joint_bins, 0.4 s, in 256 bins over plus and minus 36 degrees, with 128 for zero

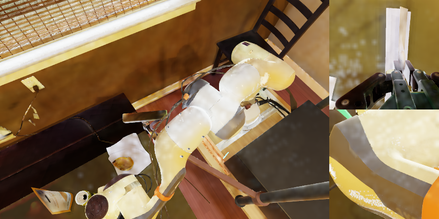R joints 102 66 -7 -58 9 126 68, 778 112 67, 4 3 -100, 89 45 5, 9. Camera 607 214 1040, -25 -38 -89, -83 56 0

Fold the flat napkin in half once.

129 110 126 113 127 122 127 1
